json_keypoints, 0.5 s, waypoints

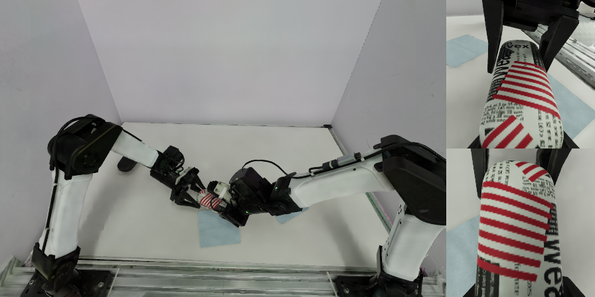R 215 -7 64, 39 52 -76, 89 -43 17, 58. L 254 79 58, -42 -86 -28, -90 42 6, 54. Camera -182 4 656, 76 1 -65, 2 -100 1
{"right": {"points": [168.3, -69.0, 155.6, 180.3, 9.9, 57.8, 250.0, -23.4, 70.9]}, "left": {"points": [304.6, 182.5, 91.7, 220.3, 94.7, 60.7, 287.1, 63.3, 56.1]}}

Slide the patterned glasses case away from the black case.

{"right": {"points": [167.6, -69.4, 156.0, 180.2, 8.6, 58.5, 246.2, -22.3, 70.2]}, "left": {"points": [303.4, 183.0, 91.8, 209.4, 99.2, 61.6, 298.1, 58.9, 55.3]}}
